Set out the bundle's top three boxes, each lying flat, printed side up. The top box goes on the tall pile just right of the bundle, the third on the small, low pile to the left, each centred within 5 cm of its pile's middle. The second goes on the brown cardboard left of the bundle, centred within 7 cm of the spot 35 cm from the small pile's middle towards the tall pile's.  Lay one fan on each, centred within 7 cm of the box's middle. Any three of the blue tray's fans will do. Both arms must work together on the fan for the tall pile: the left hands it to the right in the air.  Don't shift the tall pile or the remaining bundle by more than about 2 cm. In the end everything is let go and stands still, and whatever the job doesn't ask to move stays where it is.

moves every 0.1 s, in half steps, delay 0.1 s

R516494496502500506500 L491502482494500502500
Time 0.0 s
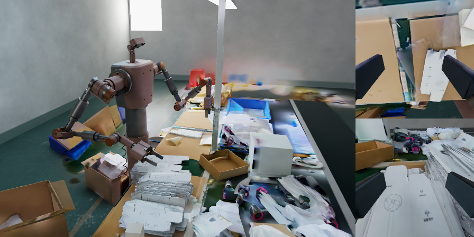C520 R471693597587537467465499407078e329668638 L561690786500600500465500406078e508670812

R532490499504498511500 L483502466487500505500
R567472492509498524500 L468504431474502510500
R597462485513498536500 L454508400463502516500
R609440483517500541500 L447508385459502517500
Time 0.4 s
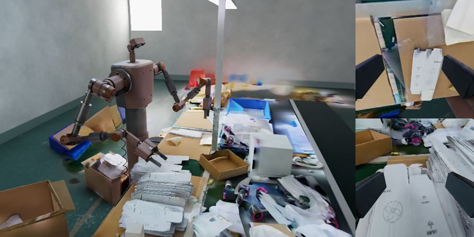C520 R482691595577557471465500406078e354677632 L555691772494598484465483408078e504672806

R606432486519502546500 L445508382458502518500
R591428492521502550500e826486413 L445508380458502518500e457518471
R577428499521504550500e787436423 L443508380458502518500e457520488
R558438502517504541500 L445510386461504516500
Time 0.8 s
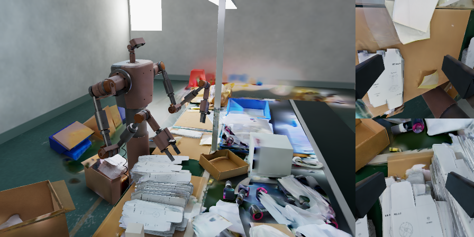C520 R498679592549585480460501408078e409681617 L544693746483587454468451419078e494676796

R544452503513502534500 L446512383463502516500
R527472503508500523500 L447512381466502519500e459514487
R518482502505498513500 L450514382471502519500e471512498
R510494503500498506500 L453518385475502518500
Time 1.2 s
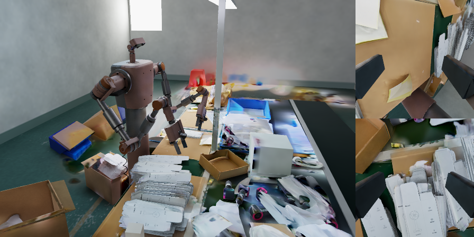C520 R504672592532594486458501409078e434670610 L534696721473571435475430433078e486678791

R505498502 L452518383477502519500
L454518381481502518500e491498482
L457518379484502519500e505496490
L458522386485504518500
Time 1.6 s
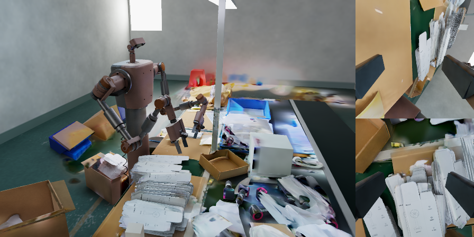C520 R505671592532594486458501409078e436669610 L524700695464556426485418445078e482678786

R499504503 L458520387485504518500
L466512402487502516500e522488485
L473512421490502514500e529488498
L482510451493502509500
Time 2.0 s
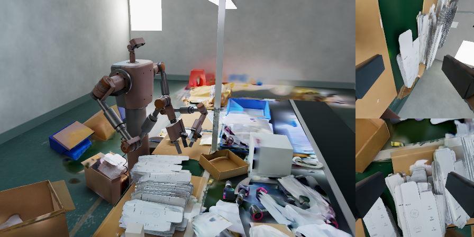C520 R505672592532594486459500409078e436669610 L516704674457545422494412453078e484676783

L490504472496502506500
L497500486e518496508
L502496495e516500515
L503500501
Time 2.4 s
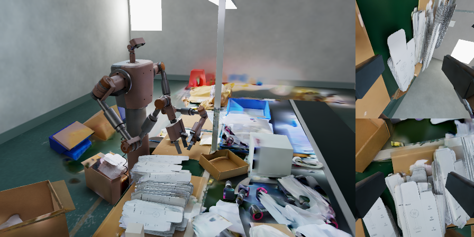C520 R505672592532594486459500409078e436669610 L515704670455542421496411455078e487675782

hold
hold
L503496501
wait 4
L499514496496498500500
L499528492494498500500
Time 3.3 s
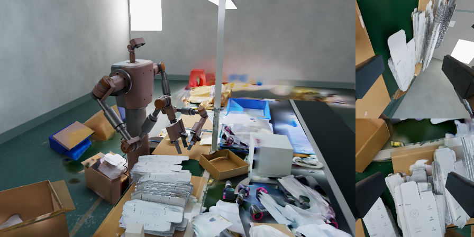C520 R505672592532594486459500409078e436669610 L516704670456541420495410456078e488675783

L496540484492500503500e521498516
L497546480491500503500e530494517
L497538475
L496524467
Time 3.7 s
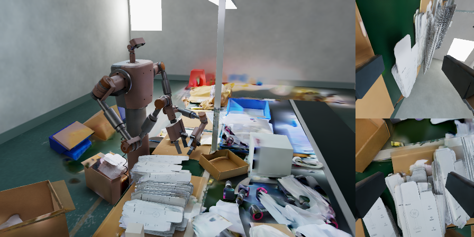C520 R505672592532594486459500409078e436669610 L515714666455537418497408460078e492673784

L495510459
L497504456e534478489
L496504467e539480501
L499506479
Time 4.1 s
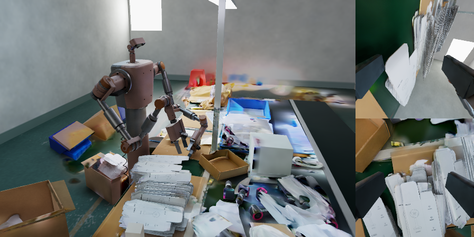C520 R505672592532594486459500409078e436669610 L514714657455536418497408461078e496670780

L498502490499500498460
L499500496500500500460
L499498498500500500460e527494520
L500496500500500500460e533494526
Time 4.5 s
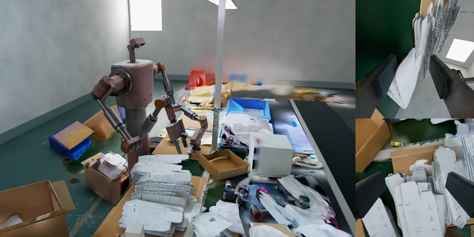C520 R505672592532594486459500409078e436669610 L513715656455536418497408462027e499668780

L501498504500500500474
L499496503
L498494501
L500492500e523492517
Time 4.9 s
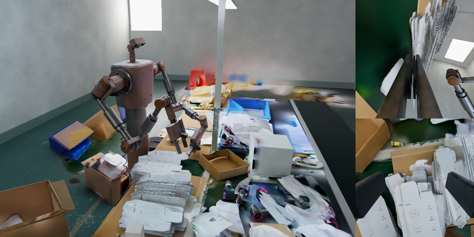C520 R505672592532594486459500409078e436669610 L514713656456535418497408462001e502667783

L500492500e528490519
L499494503
L501496502
hold
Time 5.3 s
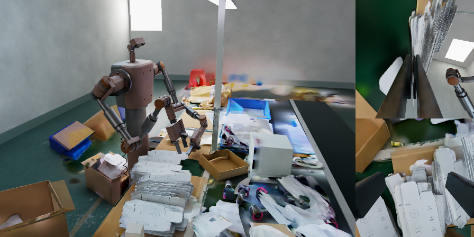C520 R505672592532594486459500409078e436669610 L513712656455536418497408462002e505666785

hold
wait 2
L499484496
L497470492497498499500
L495440481495494498500
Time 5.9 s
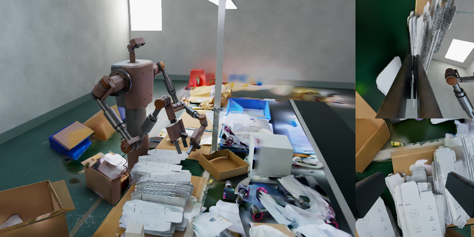C520 R505672592532594486459500409078e436669610 L514708655456535417497407463002e505667786

L491416469491490499500e513502523
L477434449490484497500e500506511
L464462432490480497500
L458484422490480497500
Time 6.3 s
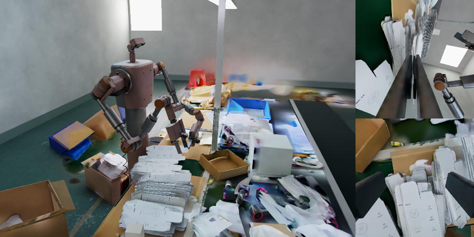C520 R505672592532594486459500409078e436669610 L511696645467530410501405468002e504668787

L457498418491478499500
L456502422493480498500
L458504428493480498500e459504458
L470510443496486500500e472496464
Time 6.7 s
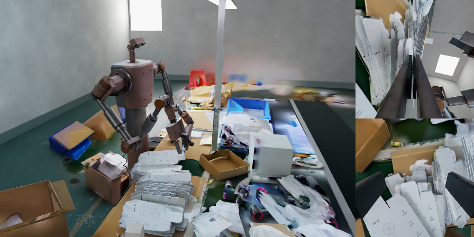C520 R505672592532594486459500409078e436669610 L503695628483524405506404474002e495670779

L477522462497494499500
L489522476
L494520485
L499514492502500499540
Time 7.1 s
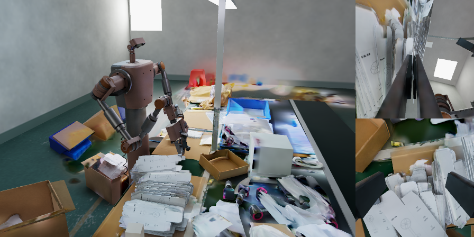C520 R505672592532594486459500409078e436669610 L500700623486524404505403476002e494668775

L499510496500500500540
L500510500500500500536
L500510500501500504515
L500510500
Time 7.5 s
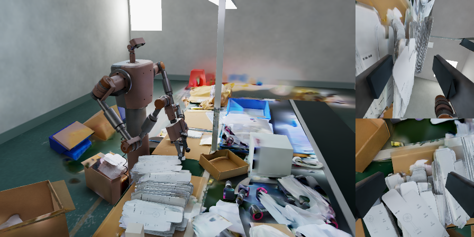C520 R505672592532594486459500409078e436669610 L499702622485524404506403475056e496666773

L500510500
L500506500
hold
hold
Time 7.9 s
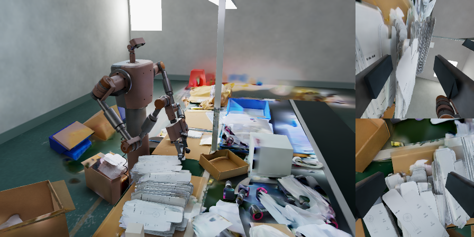C520 R505672592532594486459500409078e436669610 L499703622485524404506403475056e498666774

hold
L506498515
L509498531
L519500568502500495500
L523498596506500493500e539522605
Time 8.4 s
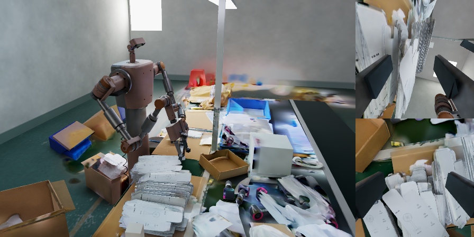C520 R505672592532594486459500409078e436669610 L501702629486524404509404474056e500668782

L523504613512502487523e494550615
L527510618515498484523
L526506616516498486505
L525508614517498487500e449542587
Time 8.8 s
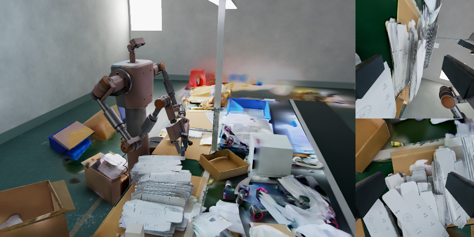C520 R505672592532594486459500409078e436669610 L506703653488536407500407464079e500675802

L520508595514498491500e445538563
L515504575511496496500
L510504550508498497500
L507502531503500497500
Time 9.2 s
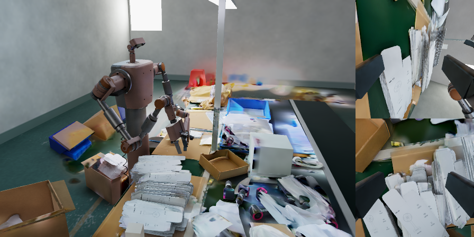C520 R505672592532594486459500409078e436669610 L510704668492543410496410457079e494680813

L504502516e475510503
Le474512493
hold
hold
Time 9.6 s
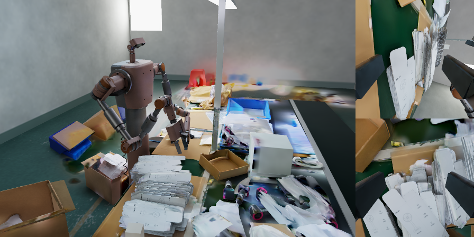C520 R505672592532594486459500409078e436669610 L511705671492545411494411456079e492681815

hold
hold
hold
L499514496498498501500
L495528493496496501500
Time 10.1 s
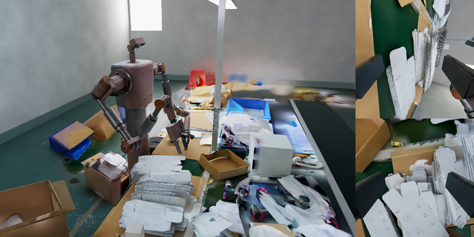C520 R505672592532594486459500409078e436669610 L511705670493544410495410457079e490681815

L491540486494496502500
L489548481492496503500e461514487
L490536474494496502500e467512474
L494520466497496503500
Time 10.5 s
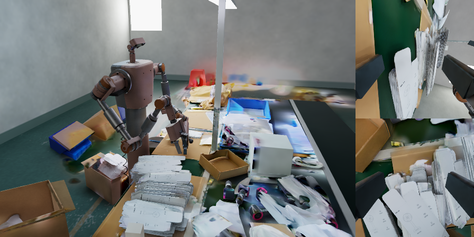C520 R505672592532594486459500409078e436669610 L508714667494540409497408460079e486683812

L496512461
L497506458
L496506467
L499502475
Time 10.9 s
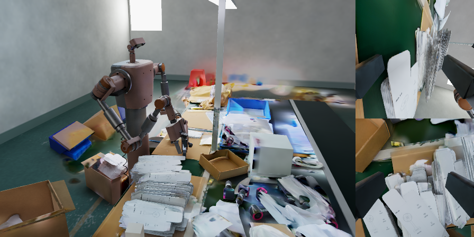C520 R505672592532594486459500409078e436669610 L508715659495539408498408461079e484683806

L500500487500500500460
L500498496500500500460
L499498498500500500460
L500496500500500500460
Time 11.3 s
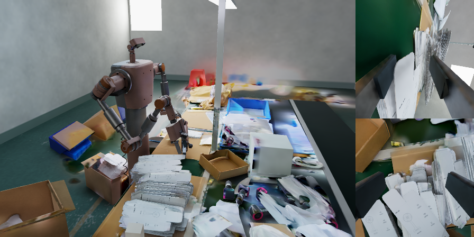C520 R505672592532594486459500409078e436669610 L508715657495539408498408461026e484683804

L500494500500500500474
L500494500
L500494500
L500492500
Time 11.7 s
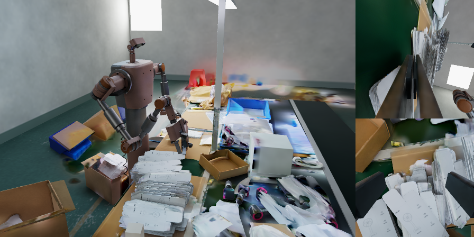C520 R505672592532594486459500409078e436669610 L508714657495539408498408461002e484683803

L500492500
L500490500
L500494500
hold
